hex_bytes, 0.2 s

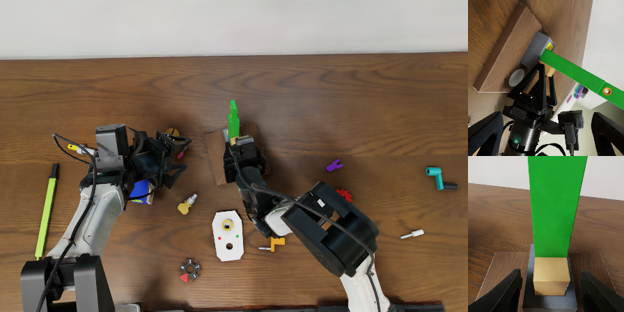R 9 864 382, -25 26 93, 97 0 26, 47. L -115 783 322, 69 54 48, 20 -79 58, 70. Camera 932, 0 93 38, 100 0 0

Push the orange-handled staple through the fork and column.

7FC8057F9800800800767800800800800800800390
